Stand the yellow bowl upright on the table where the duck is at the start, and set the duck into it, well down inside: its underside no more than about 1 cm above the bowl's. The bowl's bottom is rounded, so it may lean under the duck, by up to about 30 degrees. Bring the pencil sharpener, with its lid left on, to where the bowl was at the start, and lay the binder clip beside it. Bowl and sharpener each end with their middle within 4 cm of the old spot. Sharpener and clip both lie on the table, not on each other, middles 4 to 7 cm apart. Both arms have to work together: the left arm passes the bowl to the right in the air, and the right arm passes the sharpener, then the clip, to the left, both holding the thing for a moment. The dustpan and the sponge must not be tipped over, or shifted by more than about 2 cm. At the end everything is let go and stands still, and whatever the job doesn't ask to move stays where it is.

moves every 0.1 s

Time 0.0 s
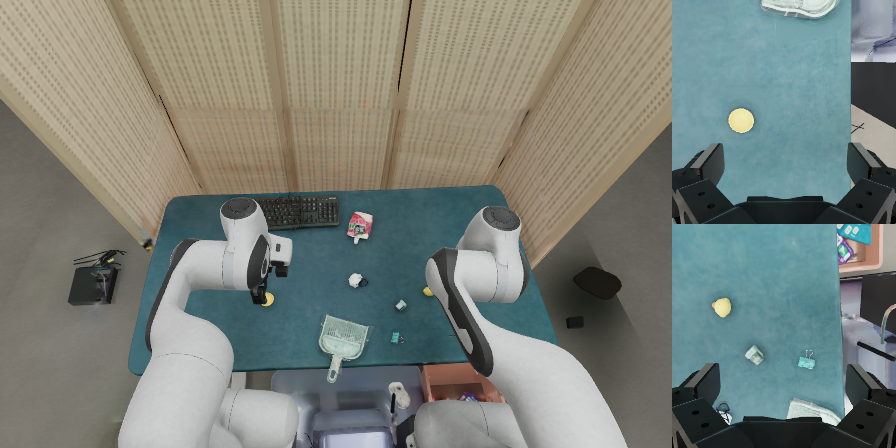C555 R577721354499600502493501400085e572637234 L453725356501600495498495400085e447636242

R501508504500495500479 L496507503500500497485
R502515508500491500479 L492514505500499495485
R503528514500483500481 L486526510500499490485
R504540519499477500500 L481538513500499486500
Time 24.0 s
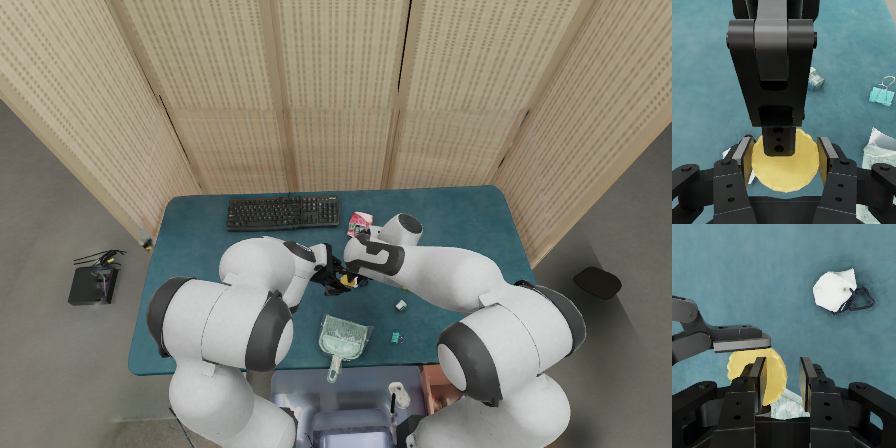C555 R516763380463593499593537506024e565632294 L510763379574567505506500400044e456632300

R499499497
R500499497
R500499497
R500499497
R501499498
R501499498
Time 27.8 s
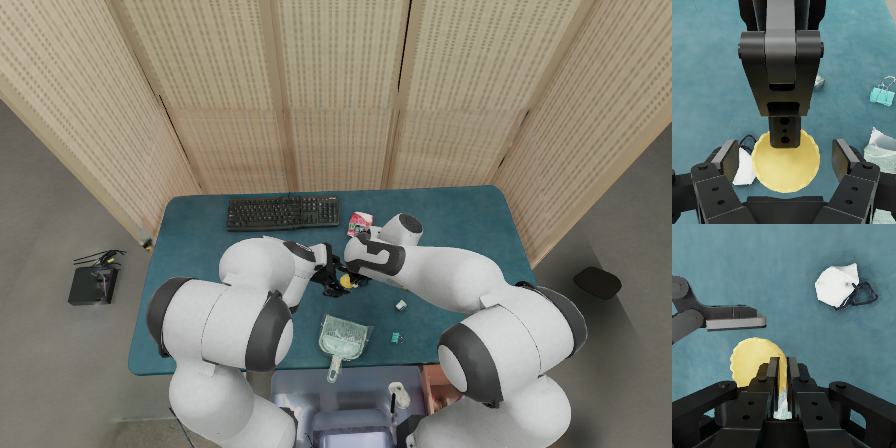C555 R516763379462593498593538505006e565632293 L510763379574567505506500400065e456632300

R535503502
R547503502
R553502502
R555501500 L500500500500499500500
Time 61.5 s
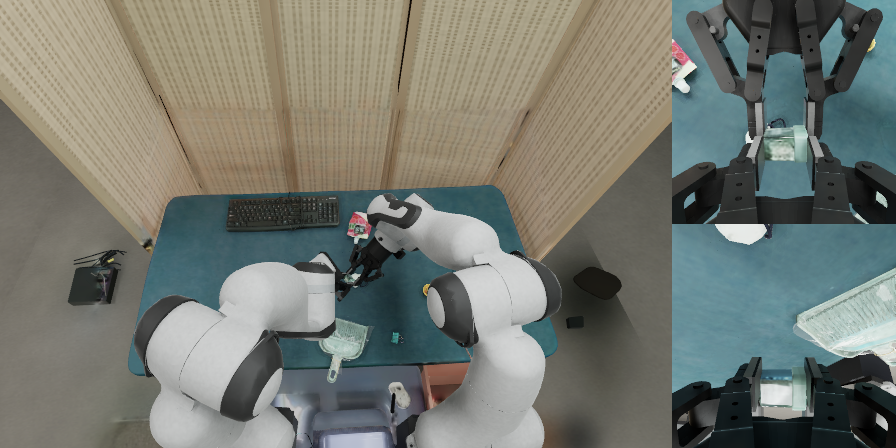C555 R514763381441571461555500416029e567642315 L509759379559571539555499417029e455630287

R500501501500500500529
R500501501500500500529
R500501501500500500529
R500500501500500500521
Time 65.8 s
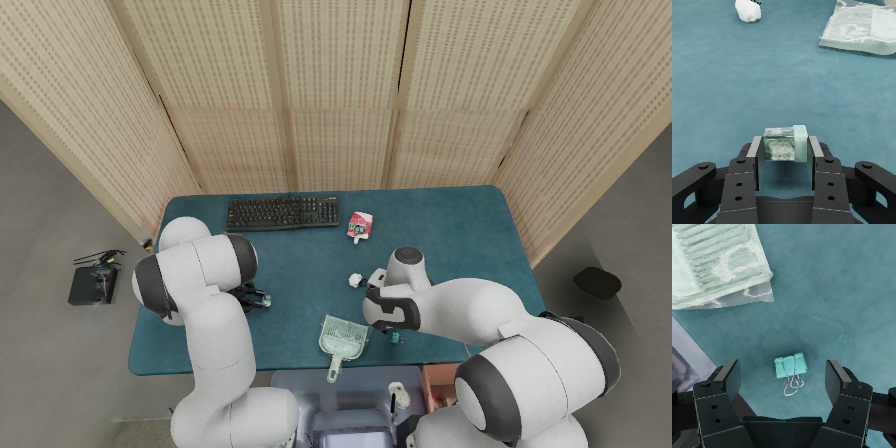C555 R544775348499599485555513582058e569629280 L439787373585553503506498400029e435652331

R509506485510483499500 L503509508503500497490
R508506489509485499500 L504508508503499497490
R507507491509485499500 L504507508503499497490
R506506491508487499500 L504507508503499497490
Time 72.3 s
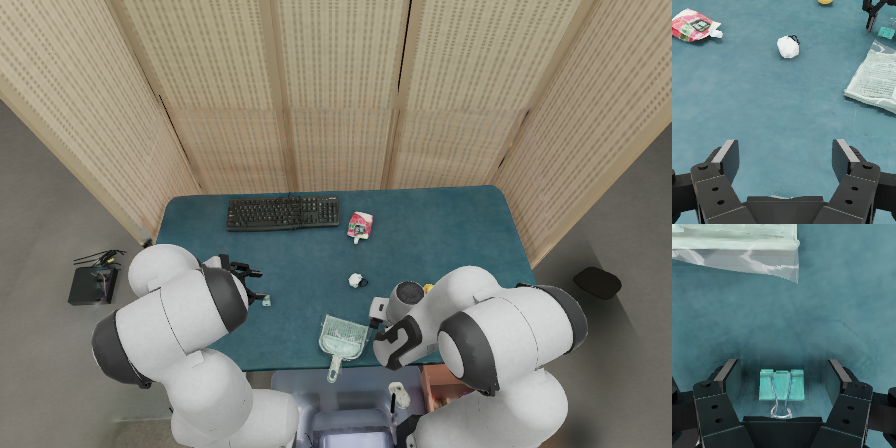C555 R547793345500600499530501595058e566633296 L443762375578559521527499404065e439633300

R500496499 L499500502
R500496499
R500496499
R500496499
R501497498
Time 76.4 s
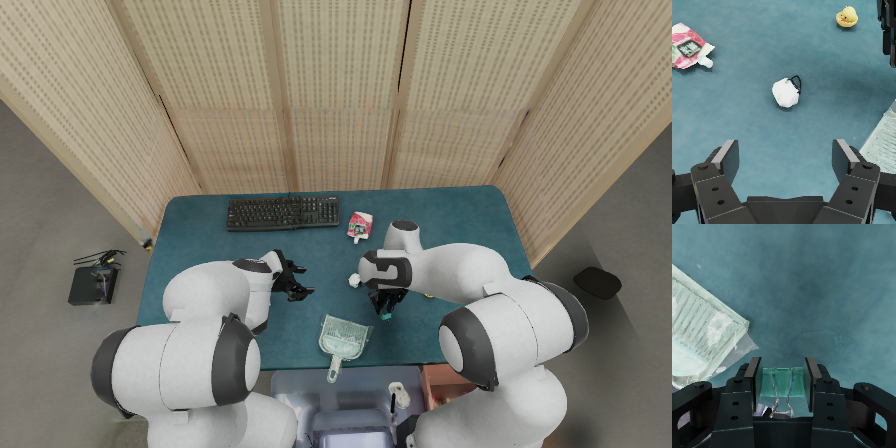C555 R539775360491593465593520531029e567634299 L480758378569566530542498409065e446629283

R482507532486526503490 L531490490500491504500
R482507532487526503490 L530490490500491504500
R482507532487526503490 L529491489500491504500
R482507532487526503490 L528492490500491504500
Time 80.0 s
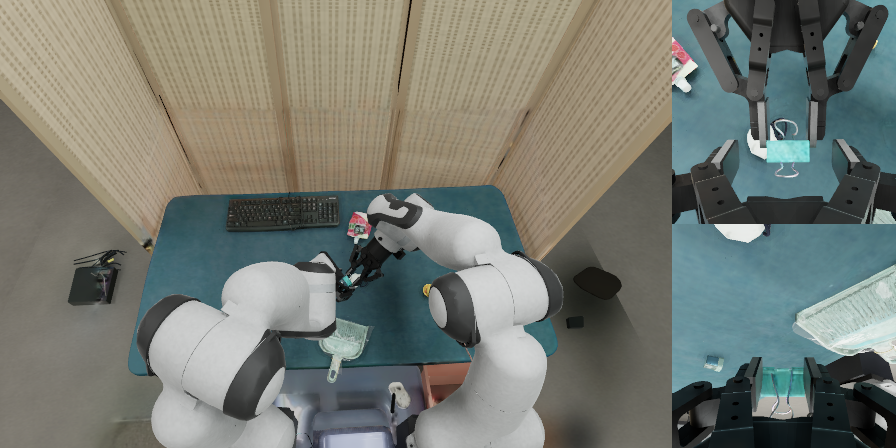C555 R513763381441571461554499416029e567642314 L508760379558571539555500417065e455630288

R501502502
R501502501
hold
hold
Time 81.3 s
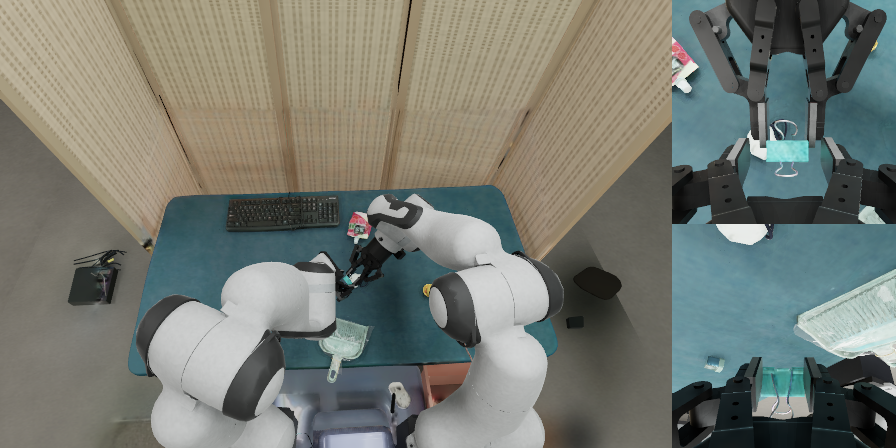C555 R514763381441571462555500416029e567642314 L509759379559571539556500417050e455630288

L500500499500501500460
L500500500500501500464
L500500500500500500472
L500500500500500500472
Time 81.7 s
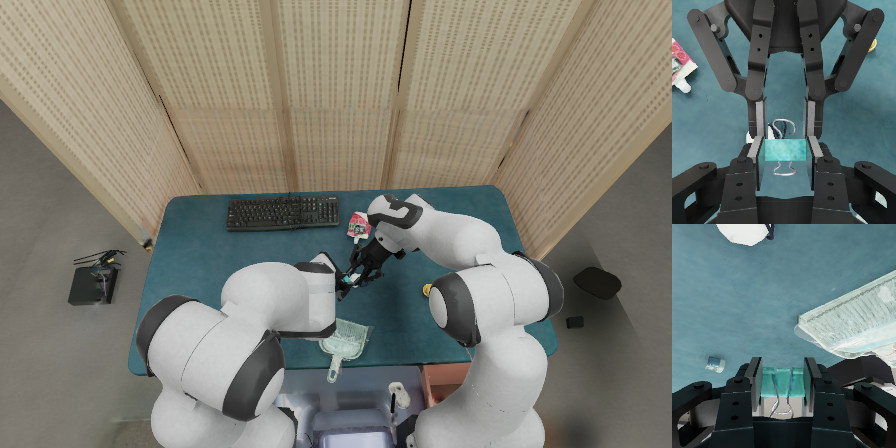C555 R514763381441571462554500416029e567642314 L509760379559571539555500417029e455630287

L500500500500500500472
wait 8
R500500500499499500522
R500500500499499500522
R500500500499499500522
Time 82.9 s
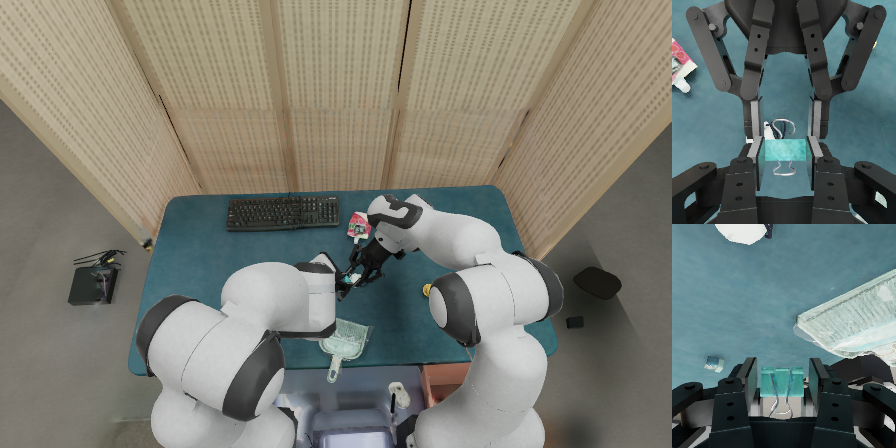C555 R514763381441571461555500416043e567642314 L509760379559571539555500417029e455630287

R500500501500499500513
R500500503
R500499503
R500499503
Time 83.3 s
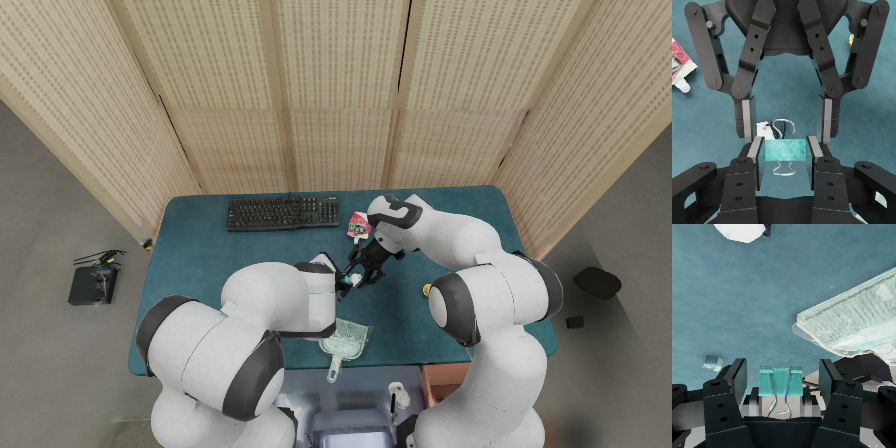C555 R513763381441570461555500416050e567642315 L509760379559571539555500417029e455630287

R501500503
R501500502
hold
hold
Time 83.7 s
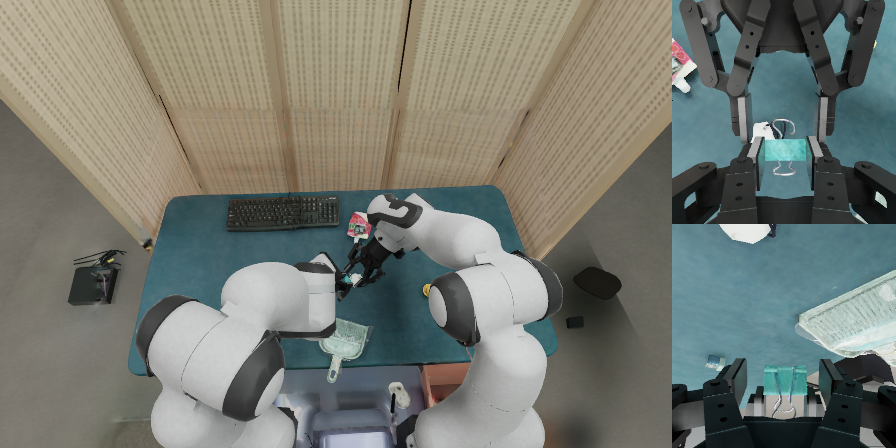C555 R513763382441571461555500416050e567642315 L509760379559571539555500417029e455630287

hold
R504498500 L490497496
R506494502 L480495491501501500490
R508491504 L466496492501504498490
R510488506 L456497493501507497490
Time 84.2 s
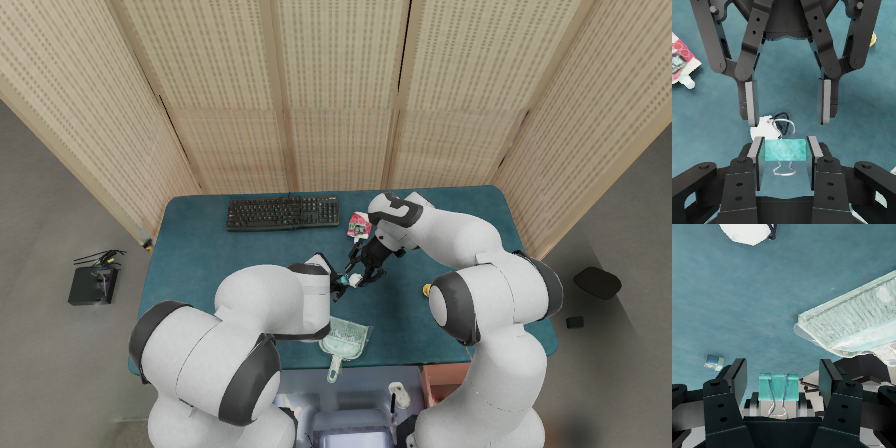C555 R514762382441571461556500417050e568642315 L504759378560570538554501416029e453629285

R512487506 L449498496501509495490
R510488504 L458499497500507496490
R510488503 L460502500500507496490
R510487503 L462504503500509496490
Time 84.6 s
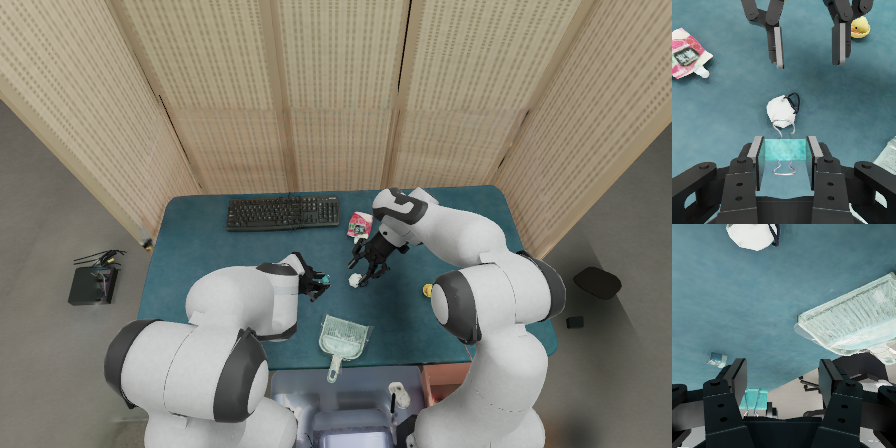C555 R517760384441570461556501417050e569642315 L490758378566567535548499412029e448629283

R510485503 L459507506501510496490
R509486502 L464508507500508497490
R509485502 L462513510500508498490
R510485502 L462516513499510498490
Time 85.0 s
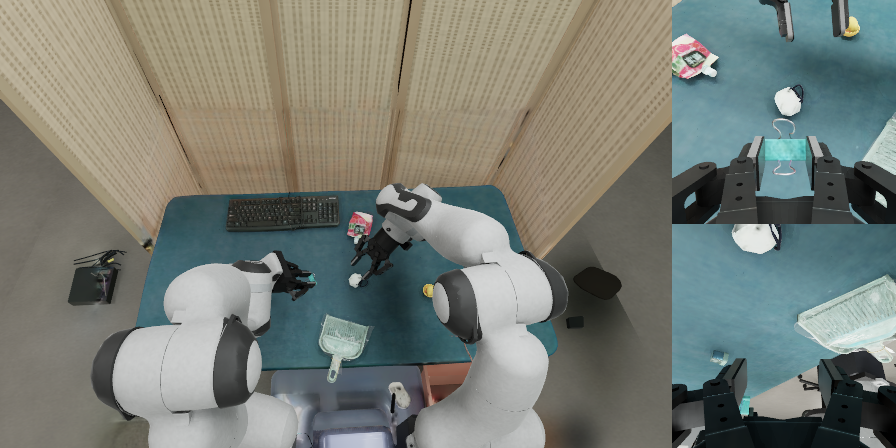C555 R519758386441570460556501417050e569642315 L479757378572562532541499409029e446629284

R511483502 L458519517499512498490
R509484501 L463520518499510499490
R509483501499502498500 L460523519499509499490
R509482501499502498500 L459525518499510499490
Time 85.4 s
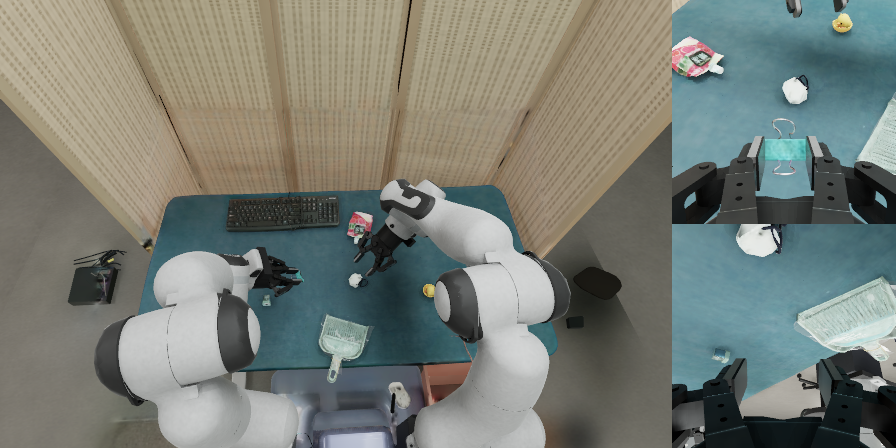C555 R521755388441570460557501418050e570642315 L468758381576558527533500406029e444631292

R510481501499503498500 L455526518499512498490
R509483501499503498500 L461524516498510499490
R509482500499503498500 L459529516498510499490
R510481500499502498500 L460533515498511499490
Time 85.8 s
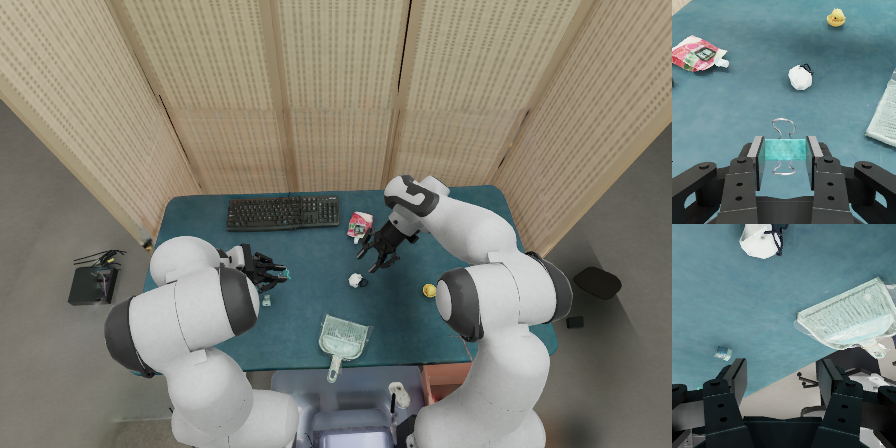C555 R524753389440570460557501418050e571642315 L457761385581555522526501403029e442634304

R510480501499502497500 L457536515498513498490
R509481500500503497500 L463534512498511499490
R509481500500503498500 L466542511498512499490
R509480500500503498500 L471548508498512499490
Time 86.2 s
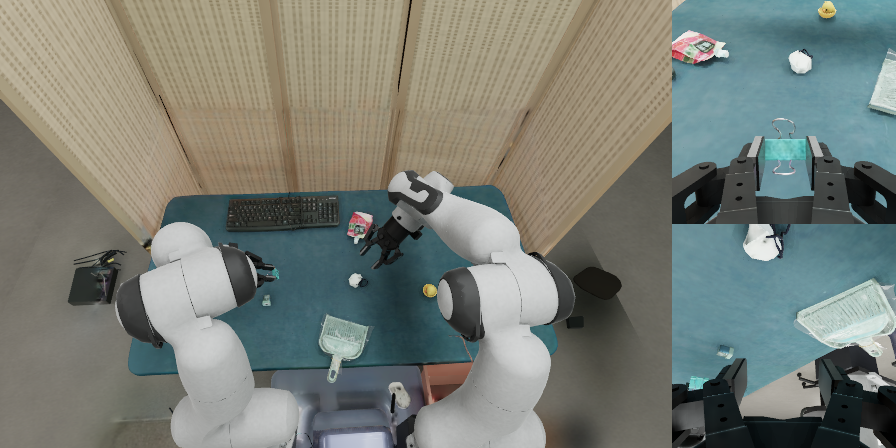C555 R526750391440570460557501418050e572642315 L448767388584552516518502402029e438640317

R509480499499502498500 L474550506498512498490
R508482499499502498500 L477547505498511499490
R507483499499503498500 L482544503497509499490
R506485499499503497500 L488539502497508500490
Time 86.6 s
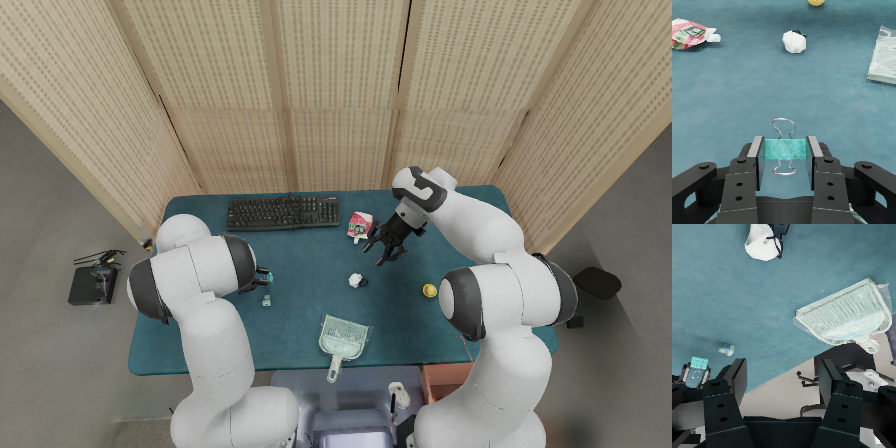C555 R528748392440570460557501418050e572642315 L442777389586550511512502401029e435649328

R505486498499503497500 L492534501497507501490
R504486497499502498500 L495529500498506501490
R504487497499502498500 L495524499498505501490
R503488496499502498500 L495522498498505501490
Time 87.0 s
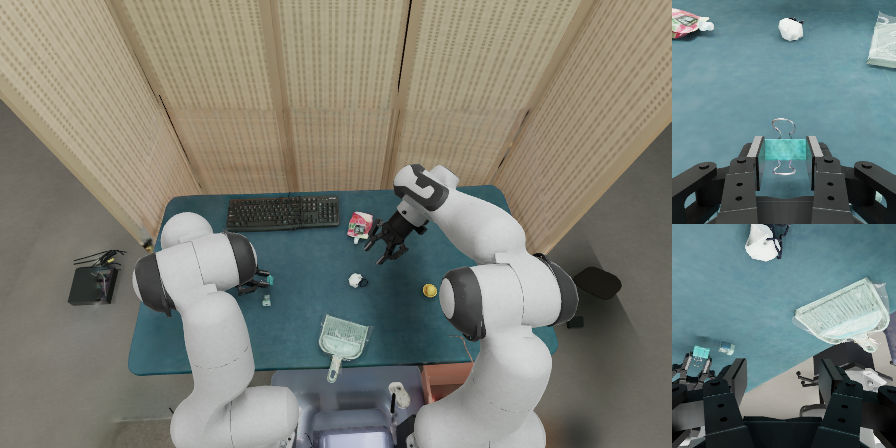C555 R529746393441570460557501418050e573642315 L441782389586550509509502400029e434653333

R502489496500503498500 L495521498498504501490
R501490496500503498500 L495522498498504501490
R501491496500503498500 L495521499498503501490
R501491495500502498500 L495521499498503501490
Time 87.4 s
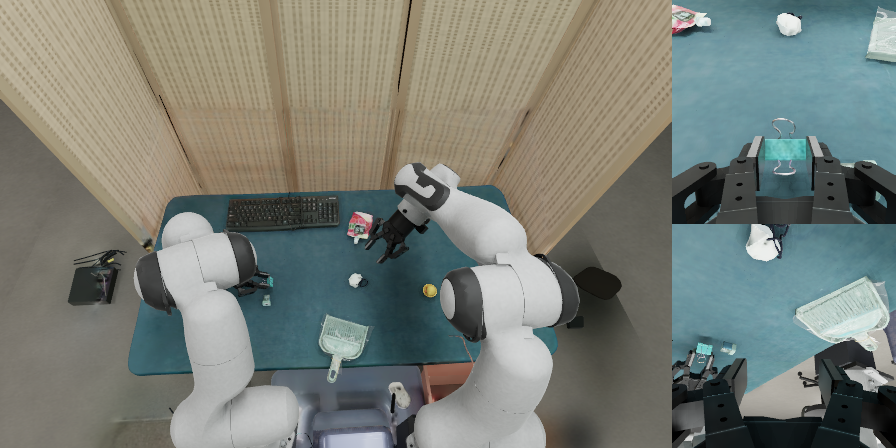C555 R530745393441570460556501417050e573641314 L441784389586550508509502400029e434655334

R501494495 L495520499498503501490
R500497494 L496518500498503501490
R500501494 L496516500498503501490
R500503496 L497515500498503501490
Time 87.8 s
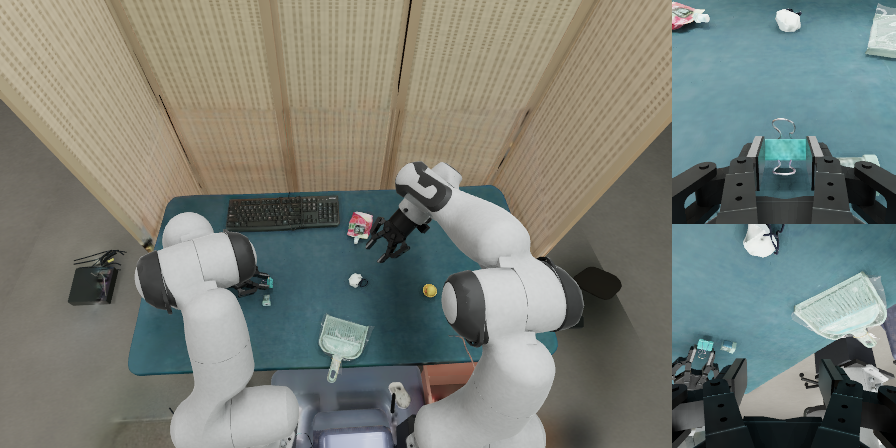C555 R530743392441571461555500417050e573640312 L441786389586550508508501400029e433656335

R499504498 L497514500498503501490
R499503501 L497514499498503501490
R499502503 L497513499498502500490
R499501504 L497510498
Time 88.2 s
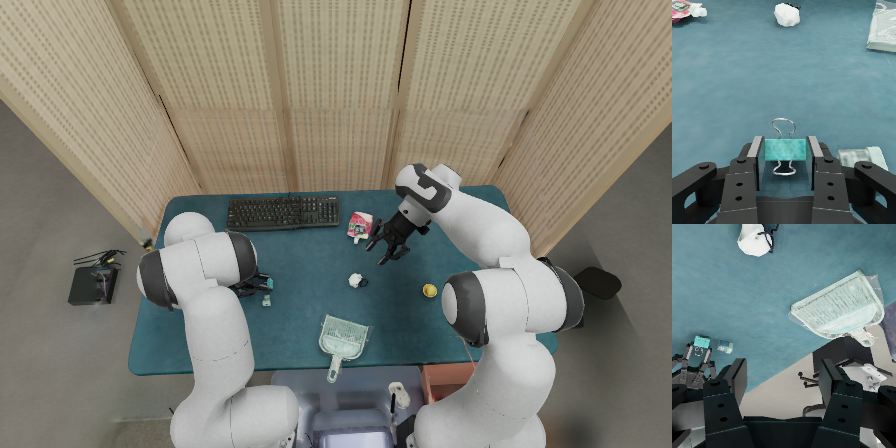C555 R530743391441570460555499417050e573640312 L440789389586550506507500400029e433657337

R500501504 L498506499
R500501504 L498501499
R500501503 L499497500
R500501503 L500496500
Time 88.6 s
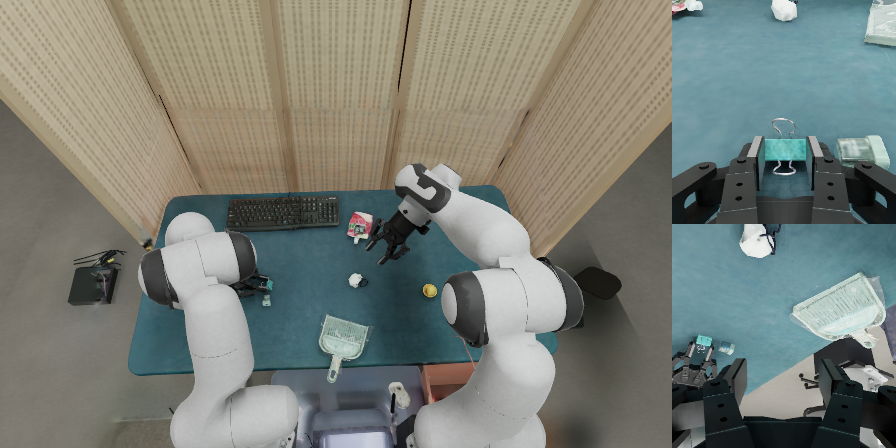C555 R530744392441571461555500416050e572640312 L440790389587550505506499400029e432659338

R500500502 L501496500
L501496499
L501496499
L501497499
L501497499
L501497499
L501497499
L501497498
L501498498
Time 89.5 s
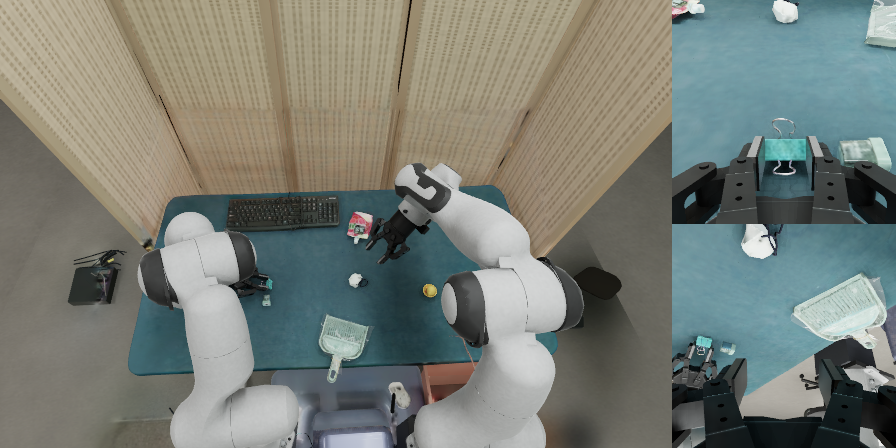C555 R530743392441571461555500416050e572640312 L440789390587550505506500400029e432659338

L501499497
L501500497
hold
hold
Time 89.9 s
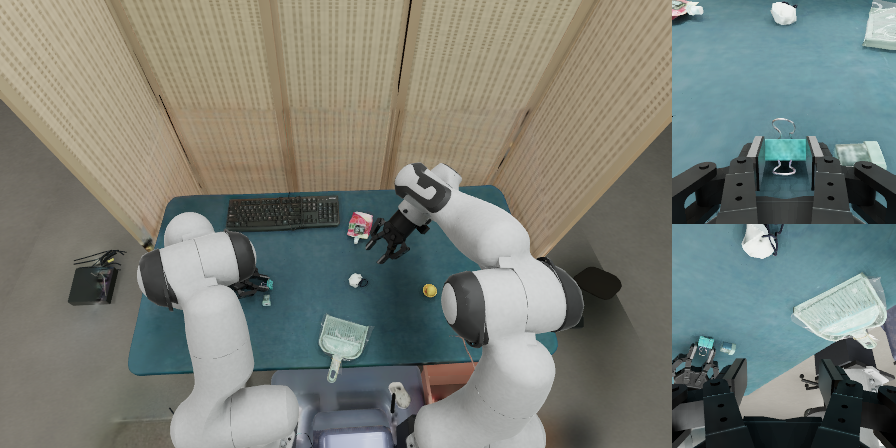C555 R530743392441571461555500416050e572640312 L440789389587549505506500400029e432658337

hold
hold
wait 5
L499501501500500501514
L499501501500500501514
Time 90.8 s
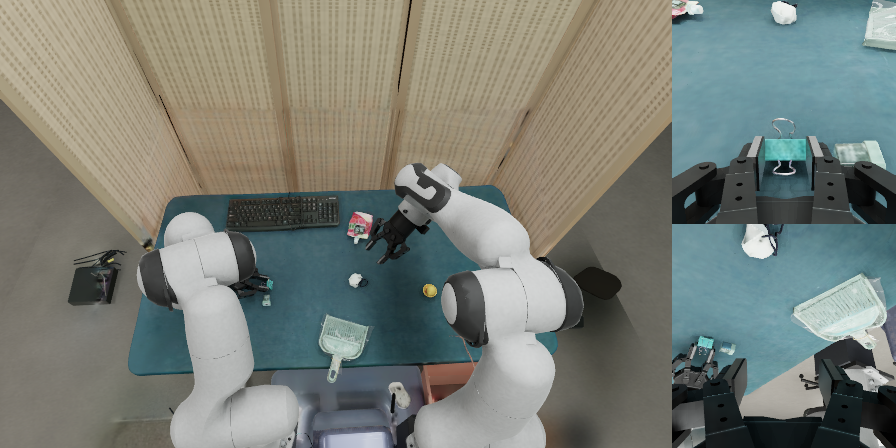C555 R530744392441571461555500417050e572640312 L440789389587550505506500400031e432658337

L500501501500500501514
L500500501500501501509
hold
hold
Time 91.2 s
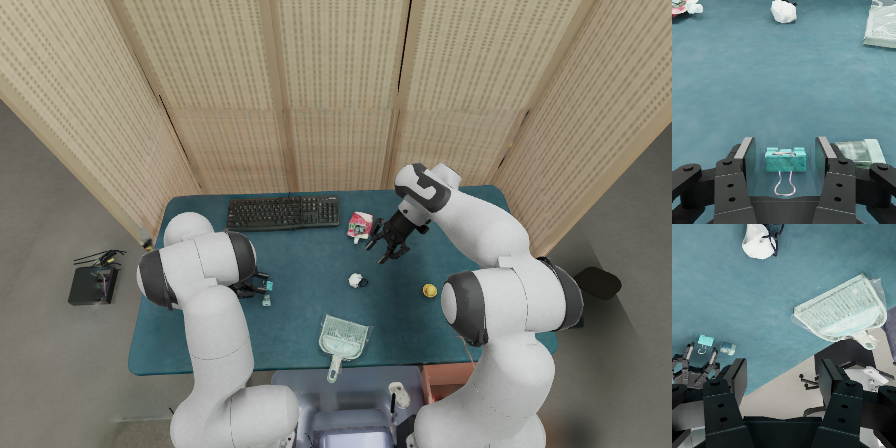C555 R530744392441571461555500417050e572640312 L440789389586550505506500400042e432658337

hold
hold
hold
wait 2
L494493500
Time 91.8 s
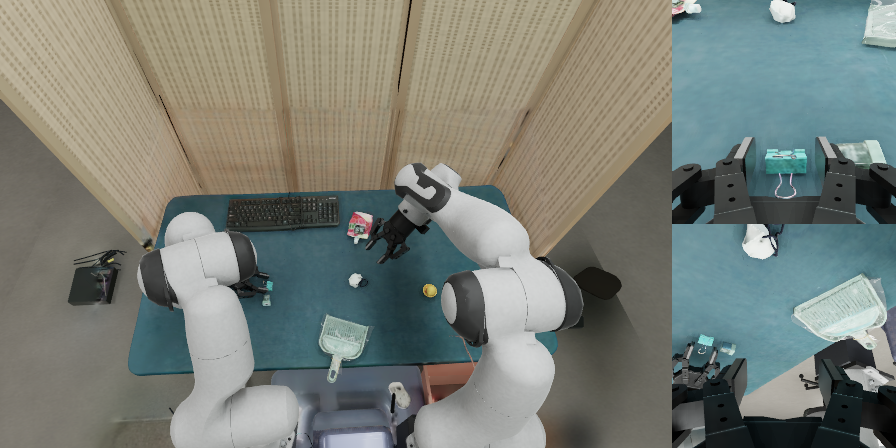C555 R530744392441571461555500417050e572640312 L440789389586550505505500400042e433658337

L488486500
L481471500
L476457501
L476446501
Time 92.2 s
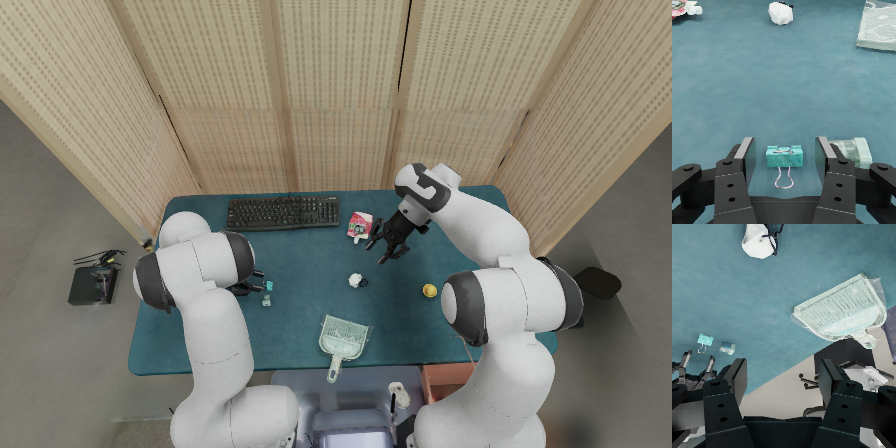C555 R530744392441571461555500417050e572640312 L436783388585552504505499400042e432655334

L477440501501498497500
L481446500501498497500
L486455498500499497500
L493472496500500497500
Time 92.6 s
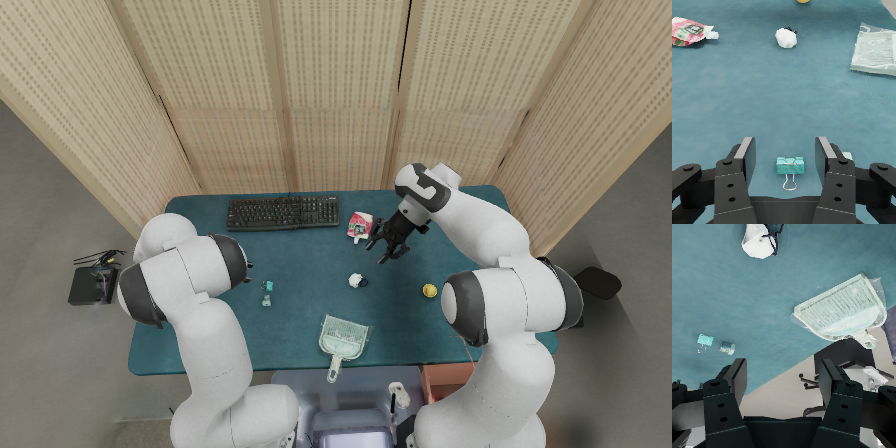C555 R530744392441571461555500417050e572640312 L429768389585552505506500400042e432648326

L498486496499500497500
L501495496499500497500
L502499495499500497500
L502499495499500497500
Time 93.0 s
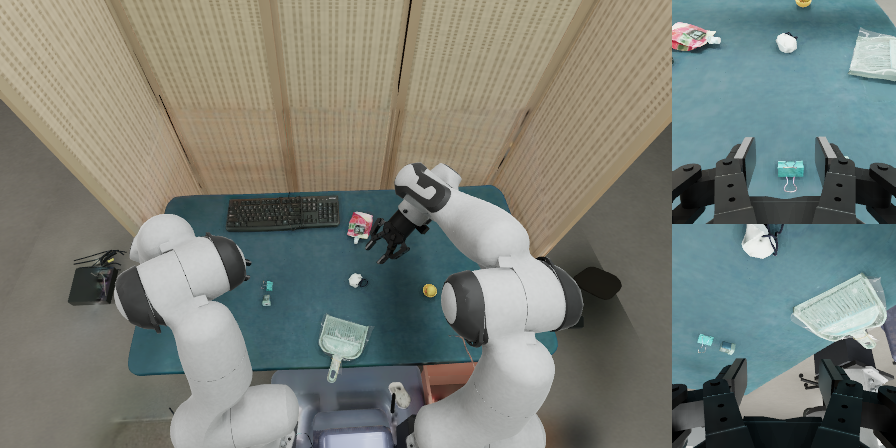C555 R530744392441571461555500417050e572640312 L429766389585552505506500400042e432647324

L502499496499500497500
L500500496
L499500498
L498501499
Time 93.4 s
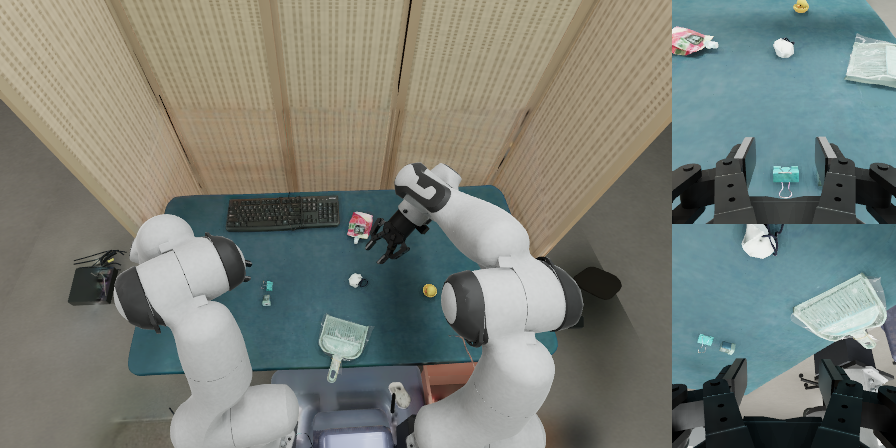C555 R530744392441571461555500417050e572640312 L429765388586550505506500400042e431647324

L498501500
L499502501
L500502501
L500502501
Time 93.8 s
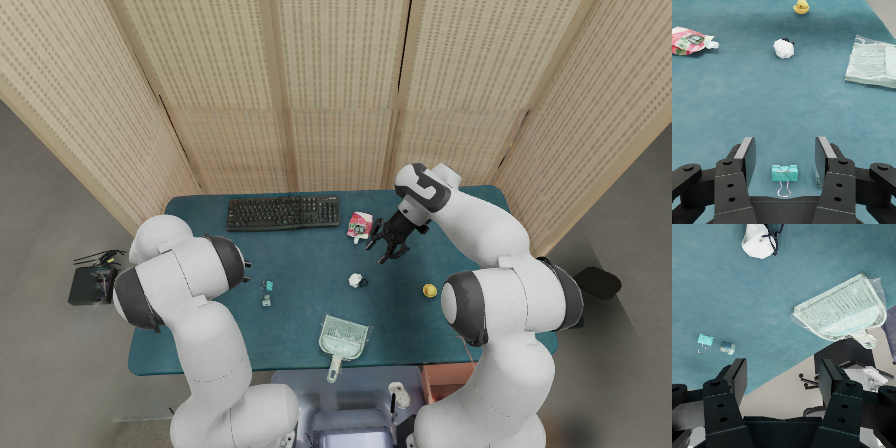C555 R530744392441571461555500417050e572640312 L429765388586550505506499400042e431647324

L500501502
L500501502
L500500502
L500500502
L500500502
L500500502
L500500502
L500500502
hold
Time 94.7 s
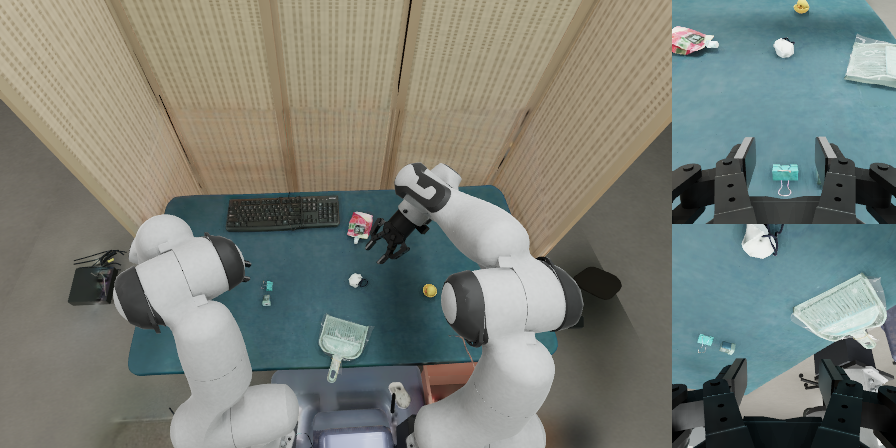C555 R530744392441571461555500417050e572640312 L429765388586550505506499400042e431647325

hold
hold
hold
hold
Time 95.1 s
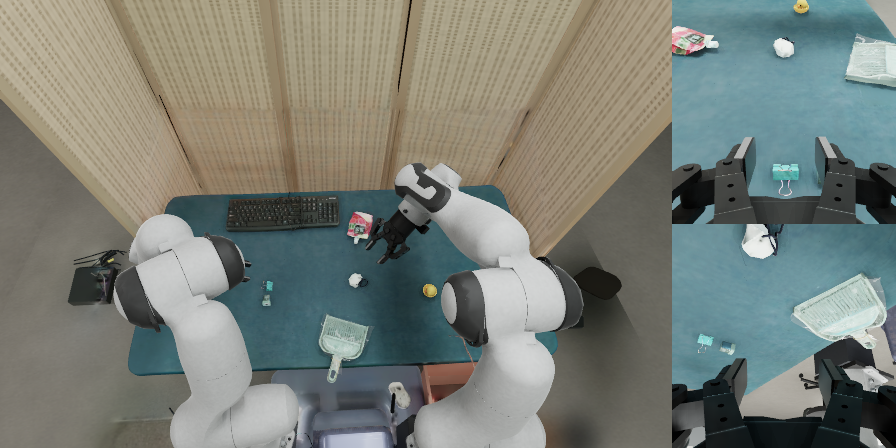C555 R530744392441571461555500417050e572640312 L429766388586550505506499400042e431647325

hold
hold
hold
hold
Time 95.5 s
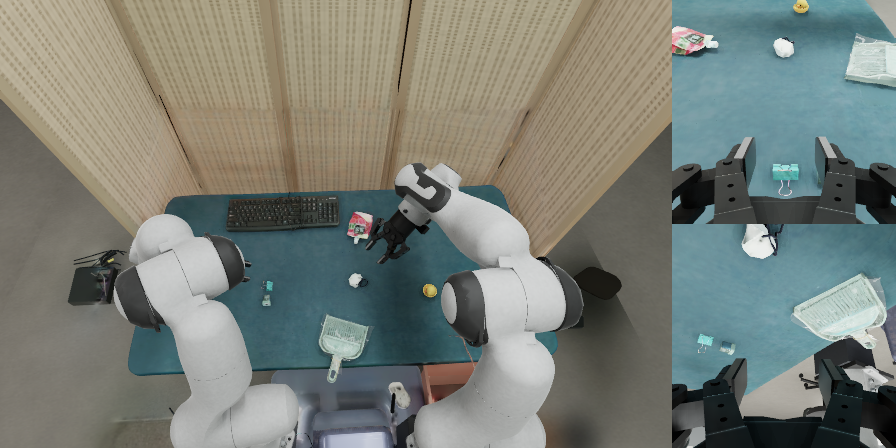C555 R530744392441571461555500417050e573640312 L429766388586550505506499400042e431647325

done
